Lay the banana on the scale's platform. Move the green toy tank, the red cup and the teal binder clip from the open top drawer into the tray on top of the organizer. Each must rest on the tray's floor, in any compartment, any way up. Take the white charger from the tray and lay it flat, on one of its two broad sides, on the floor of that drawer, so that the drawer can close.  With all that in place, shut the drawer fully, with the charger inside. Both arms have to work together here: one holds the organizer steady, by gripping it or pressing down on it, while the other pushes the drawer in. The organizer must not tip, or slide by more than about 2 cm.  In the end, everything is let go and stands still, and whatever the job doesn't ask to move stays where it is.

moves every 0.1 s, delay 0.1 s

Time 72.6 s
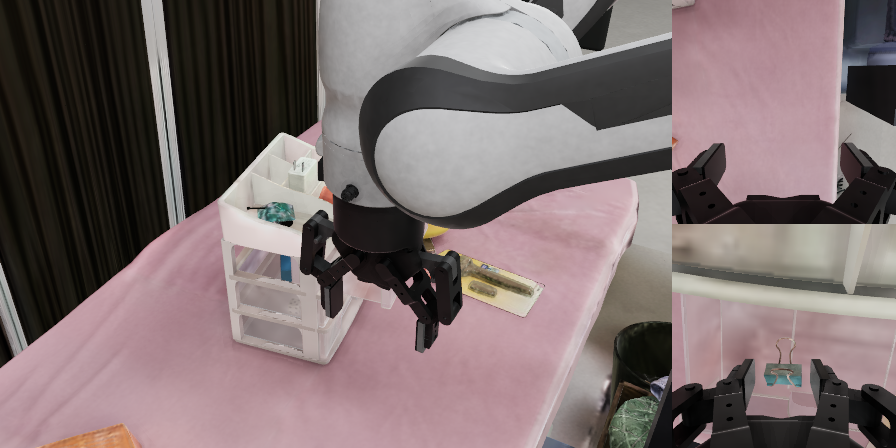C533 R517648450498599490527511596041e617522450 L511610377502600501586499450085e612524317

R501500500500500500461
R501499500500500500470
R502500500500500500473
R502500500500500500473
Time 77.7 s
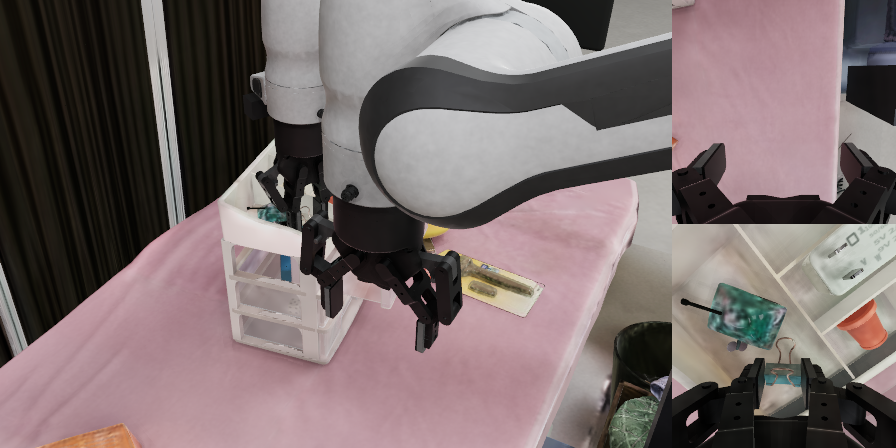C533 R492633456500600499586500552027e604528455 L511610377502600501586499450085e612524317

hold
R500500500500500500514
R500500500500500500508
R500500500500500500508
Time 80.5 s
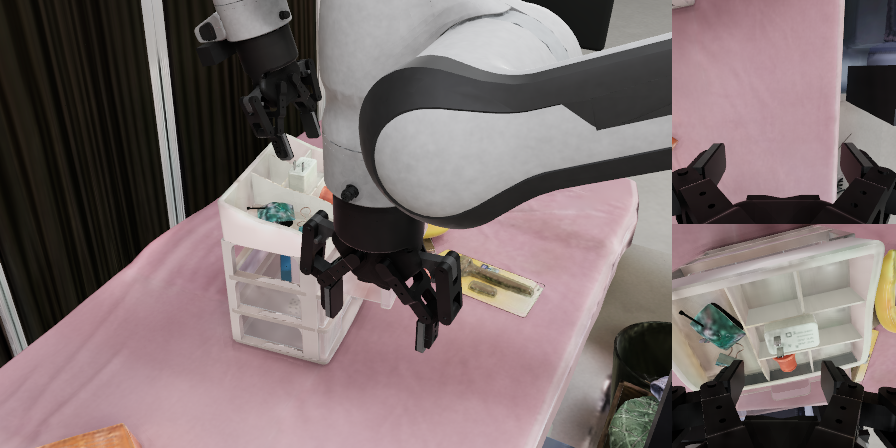C533 R489614476529595488553494585058e588545466 L511610377502600501586499450085e612524317

R494492507492487494500
R494492509492487495500
R494493509492488495500
R495494509492489496500
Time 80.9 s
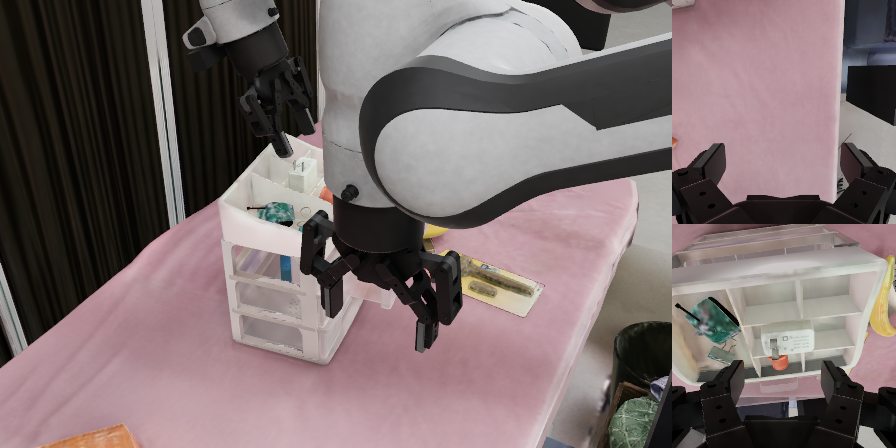C533 R488614478536592488543495590058e581553467 L511610377502600501586499450085e612524317

R495494506493492497500
R496495504494495499500
R498494502495496500500e489519499
R500493502496497500500
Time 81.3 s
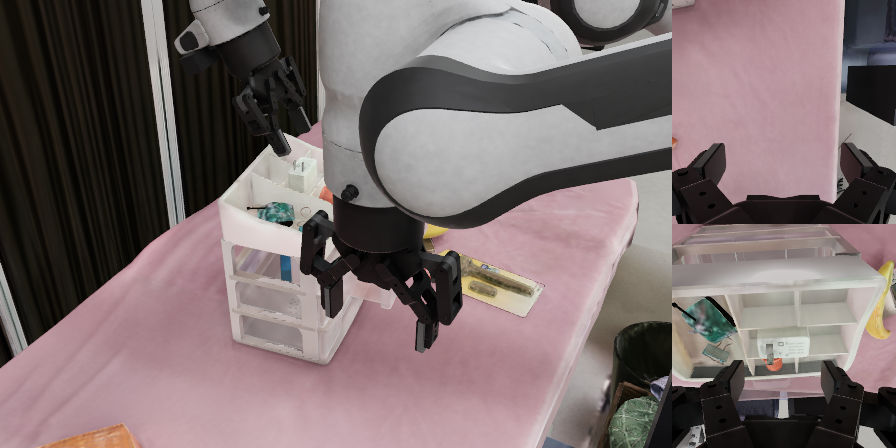C533 R487615479540591487539496592058e576561466 L511610377502600501586499450085e612524317

R502491502496497500500
R502490501496497500500
R501491501497497501500
R499493501497498501500
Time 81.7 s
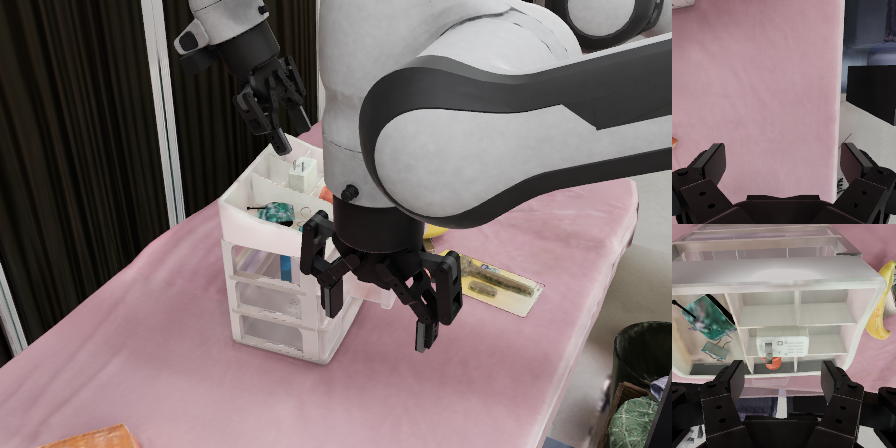C533 R487614480541590486537498593058e574564466 L511610377502600501586499450085e612524317

R499496500
R499498499e500500501
Re501498501
R500501498
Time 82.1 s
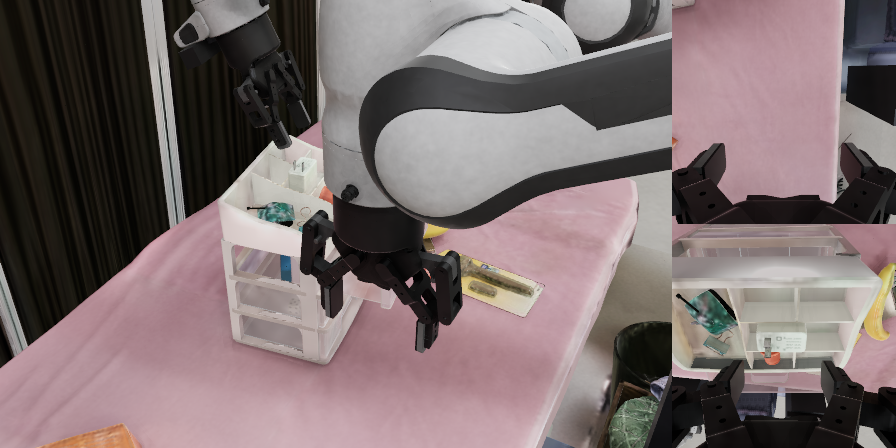C533 R487612480540590485535500593058e574565466 L511610377502600501586499450085e612524317

hold
hold
hold
hold
hold
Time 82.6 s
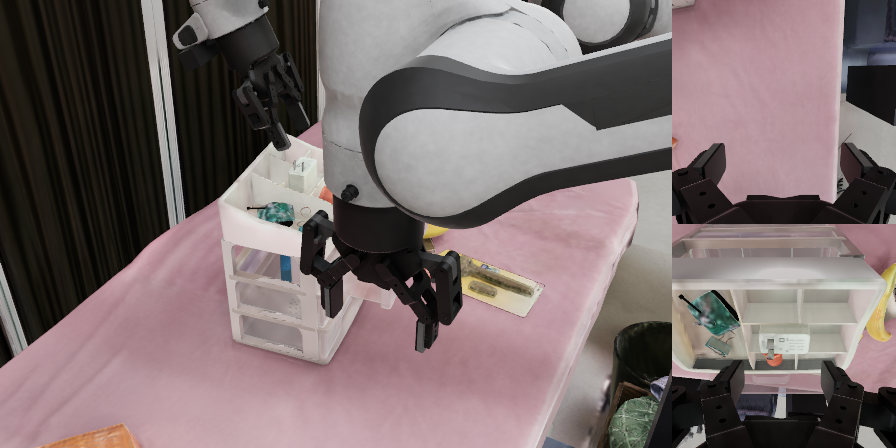C533 R487613480540590484535500594058e573566466 L511610377502600501586499450085e612524317

hold
hold
hold
hold
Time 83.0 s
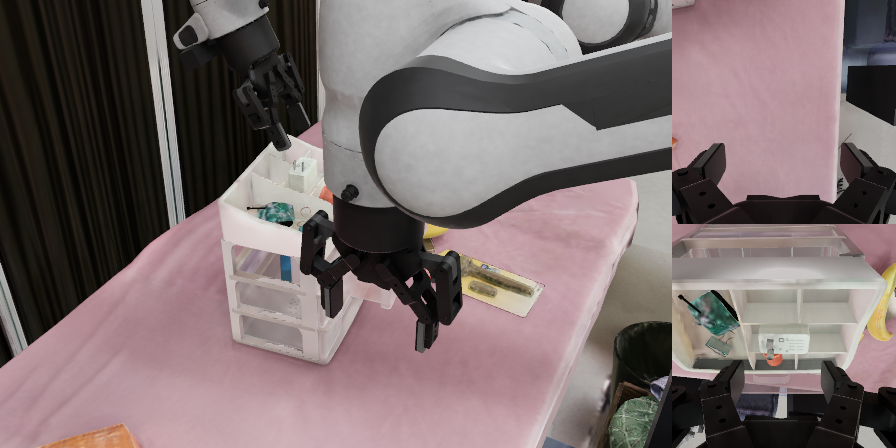C533 R487613480540590484536501593058e574565466 L511610377502600501586499450085e612524317

hold
R502508499
R504518498
R504517499
R508519499
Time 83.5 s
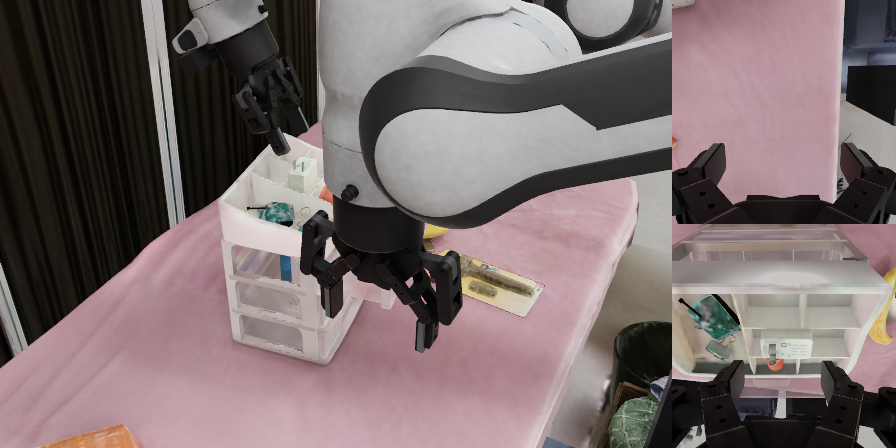C533 R487615479540590485535500594058e575563466 L511610377502600501586499450085e612524317

R508517500
R508516499
R507514499
R505509498
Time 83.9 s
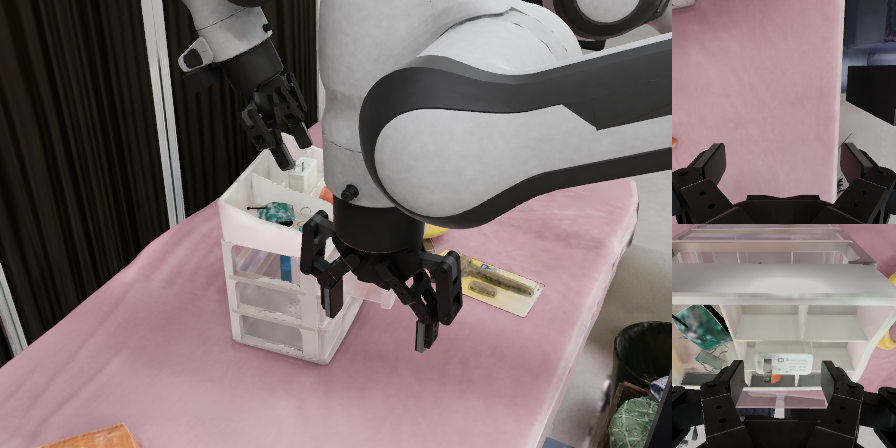C533 R488621479541590485534500594058e577560467 L511610377502600501586499450085e612524317

R504507497
R503506497
R502507497
R502508497
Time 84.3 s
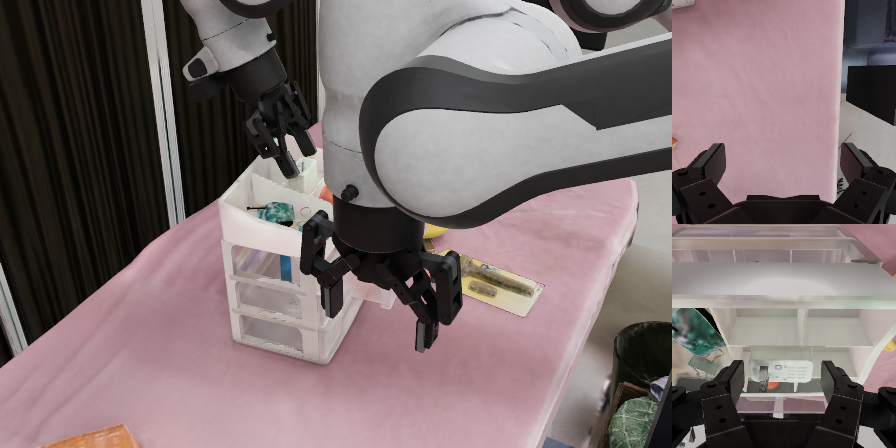C533 R489623479541590485534500594058e579558468 L511610377502600501586499450085e612524317

R502509497
R501506498
R501503498
R500500498
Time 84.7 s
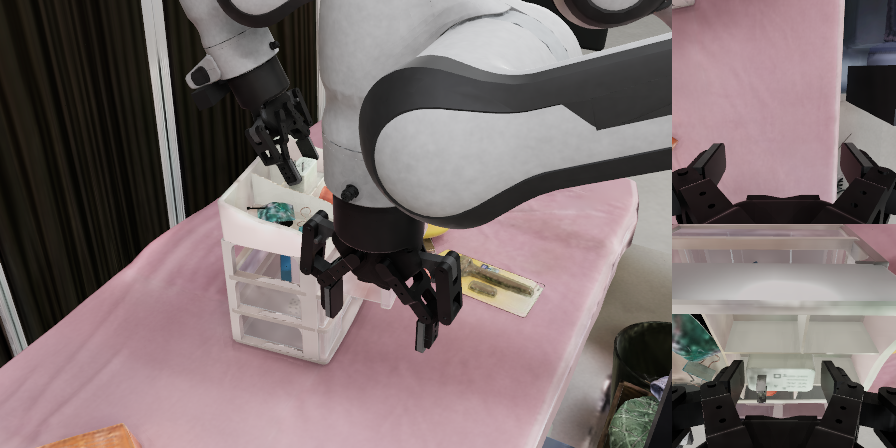C533 R490626479541590485534500594058e579557468 L511610377502600501586499450085e612524317

R499499497
R499498497
R498499497
R499499498
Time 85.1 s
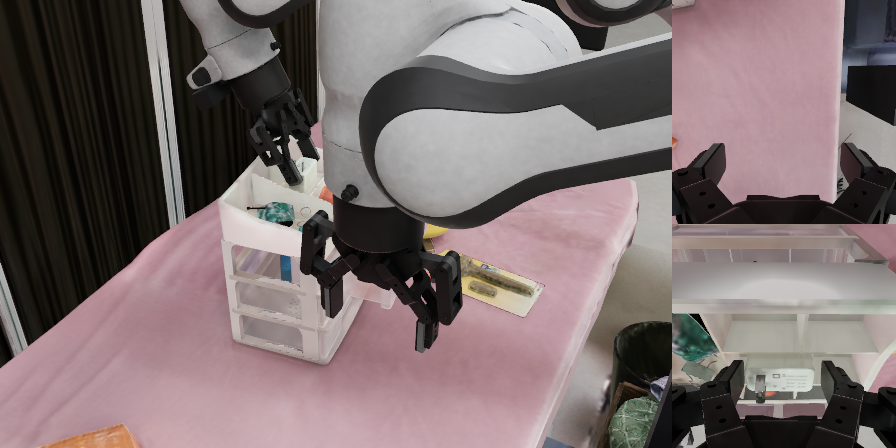C533 R490626479541590485534499594058e580556469 L511610377502600501586499450085e612524317

R499500498
hold
hold
hold
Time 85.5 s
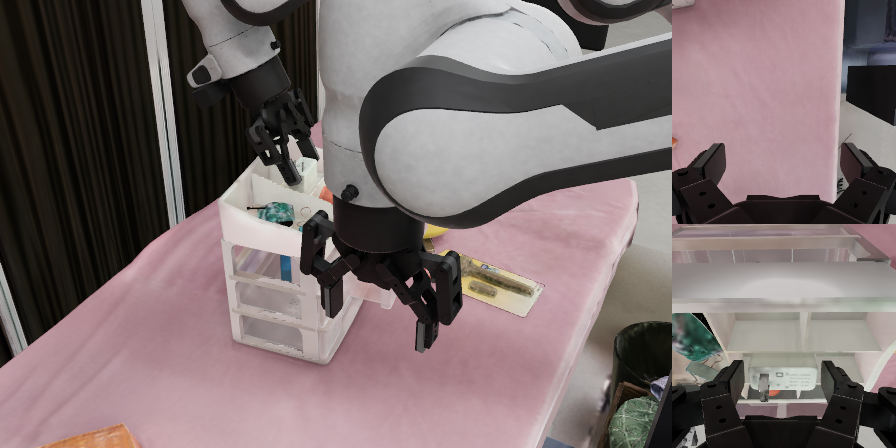C533 R490626479540590484536500593058e580556469 L511610377502600501586499450085e612524317

hold
hold
R500500501501500500460
R500500501501500500460
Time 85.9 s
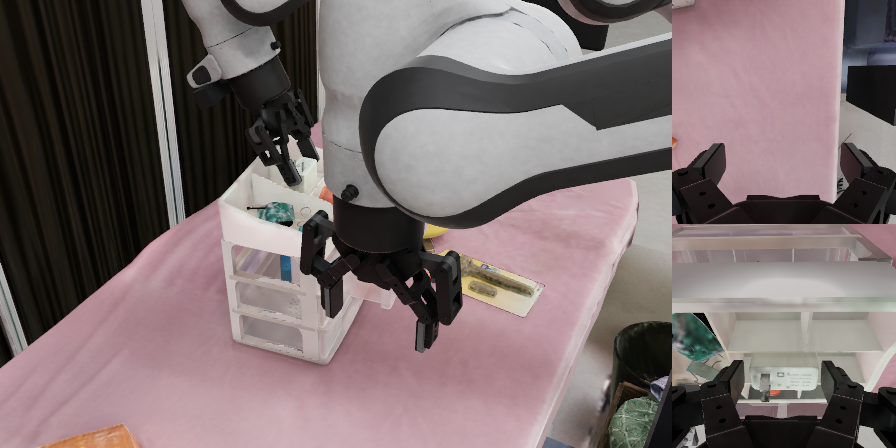C533 R490626478540590484536500593056e580556469 L511610377502600501586499450085e612524317

R500500501501500500460
R500500501501500500460
R500500501501500500460
R500500501500500500460
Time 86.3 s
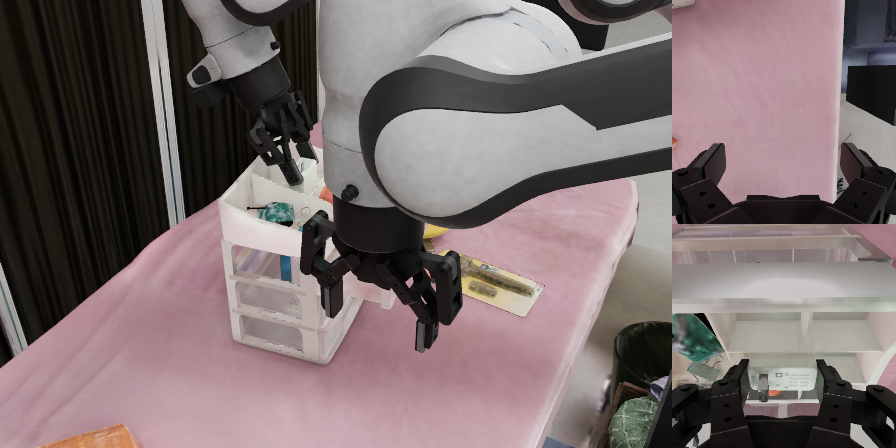C533 R490626478540590484536500593046e580556469 L511610377502600501586499450085e612524317

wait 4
R500491501
R501482501
R503465500501500501490
R506451498
R513456494502500505490
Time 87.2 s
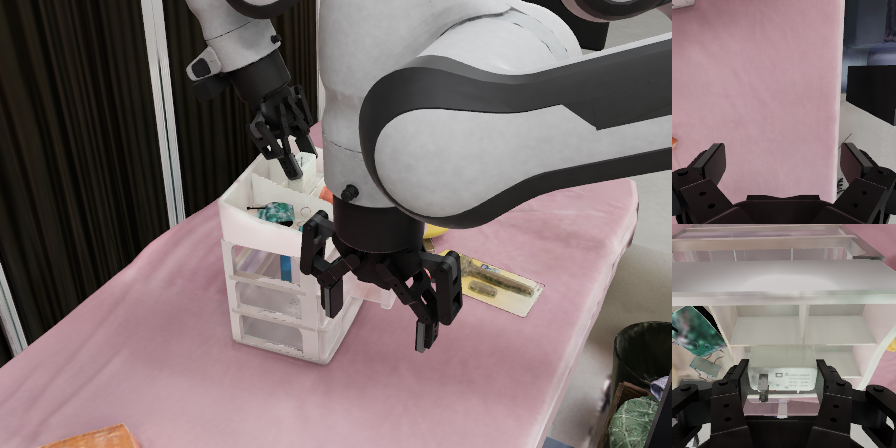C533 R490622479539591485536500593046e581554469 L511610377502600501586499450085e612524317

R515468491502500507490
R526483485504500511490
R535496482505499514490
R536502484505500512490
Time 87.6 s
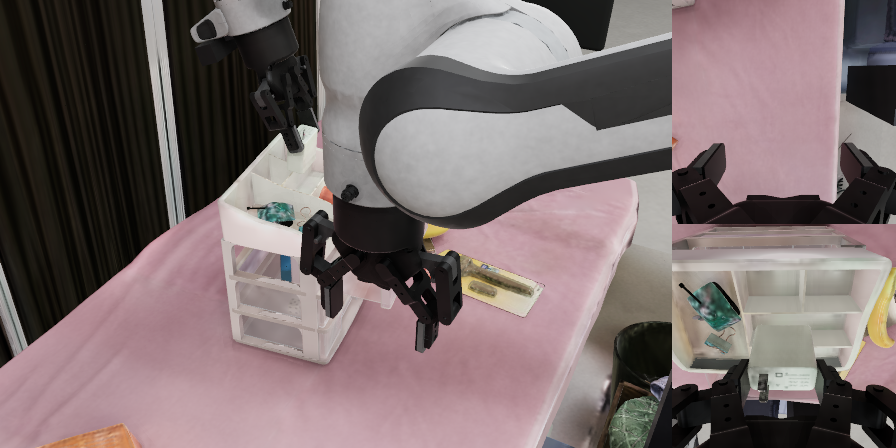C533 R491612477530595488536500593046e589544467 L511610377502600501586499450085e612524317

R547505482506500514490
R553507480508499518490
R556507478509499522490
R561509478511498523490
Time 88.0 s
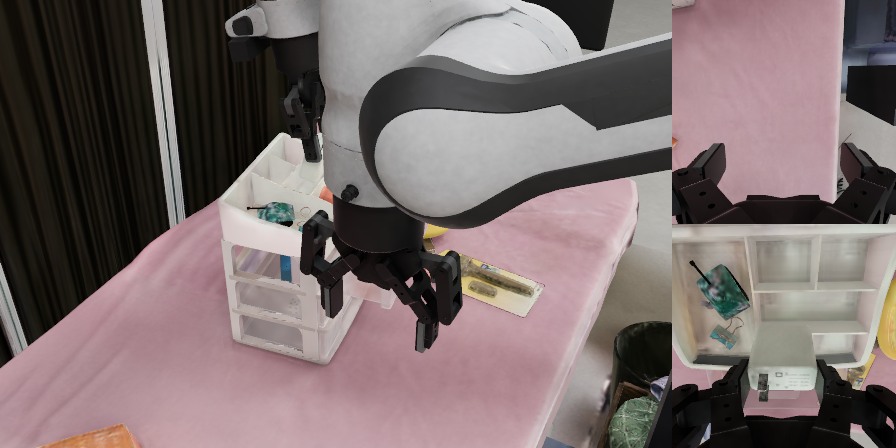C533 R498614472513599493536502593046e607528460 L511610377502600501586499450085e612524317

R565514479512498523490
R562524484512498523490
R554530489511498523490
R542525494509498518490
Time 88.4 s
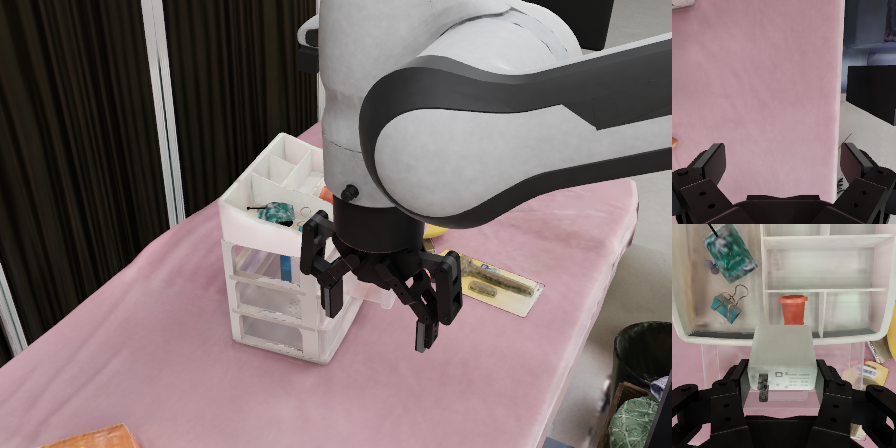C533 R511619465489599503536501593046e628518443 L511610377502600501586499450085e612524317

R531528496508498519490
R520530495508498520490
R511522494506498516490
R503526495506498516490
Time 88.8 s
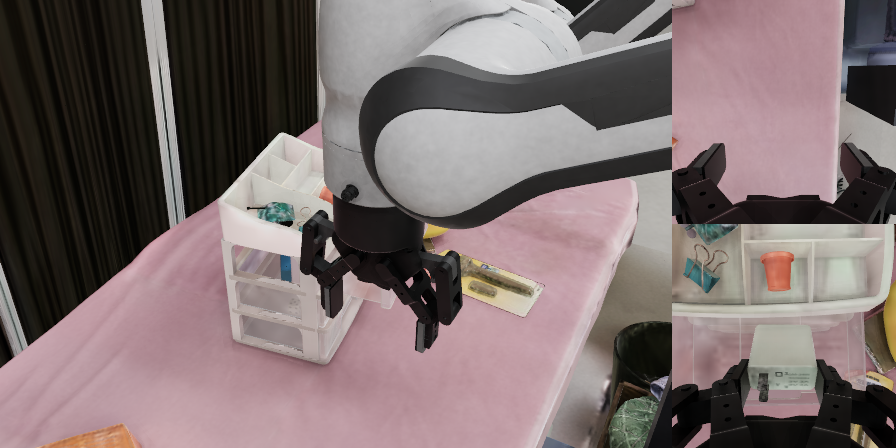C533 R521629464471595512536500593046e639517433 L511610377502600501586499450085e612524317

R493525497506498517490
R488519498505499514490
R482520500504499516490
R476517502504499517490
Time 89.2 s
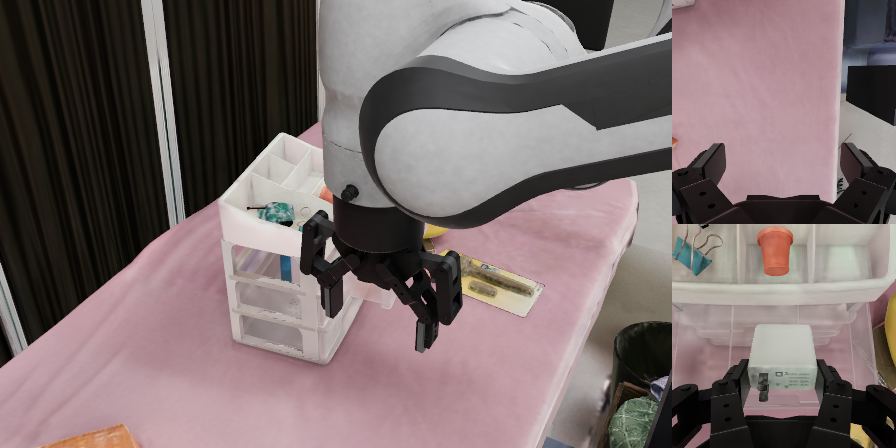C533 R523636464457588519535497593046e637518431 L511610377502600501586499450085e612524317

R474511502503499517490e454510492
R474511502503499517490e450513488
R475511501503498517490e448516485
R476510501503499516490e449519482
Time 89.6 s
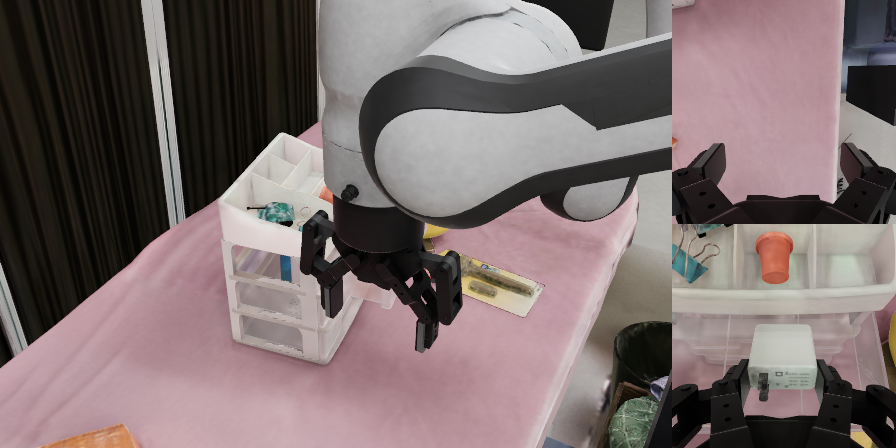C533 R519640466446581522535498593046e627520429 L511610377502600501586499450085e612524317

R479509502503499514490e452521478
R481508502503499512490e458521477
R483507503503500509490
R483504502503500507490
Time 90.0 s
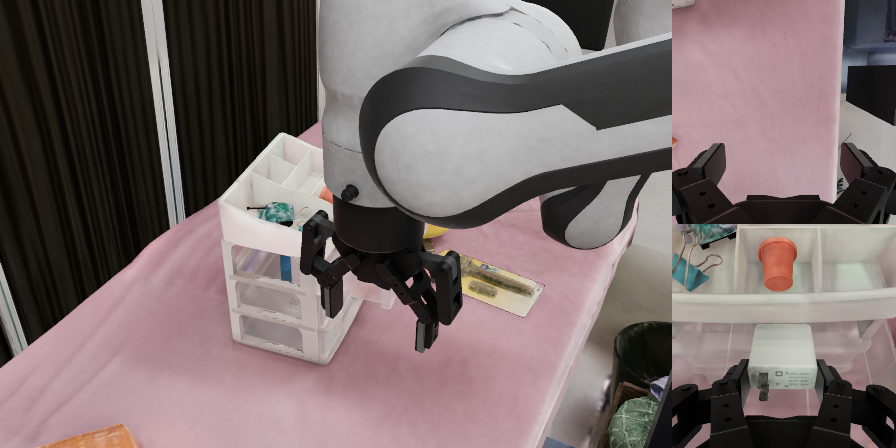C533 R516644467437574524535500594046e616524425 L511610377502600501586499450085e612524317

R481501500503499507490
R481498498502499505490
R482497498501499503490
R484497497
